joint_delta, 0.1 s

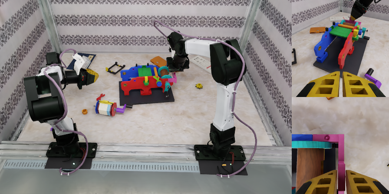R joints 25 103 80 -39 8 15, 408 -139 118, 48 7 -87, 14 -99 0, 8. L joints 17 64 38 -27 70 52, 267 225 188, 49 -82 -30, -86 -51 0, 0. Camera -534 -14 820, 73 2 -69, 2 -100 0

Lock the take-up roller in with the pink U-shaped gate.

R500498500501498500534
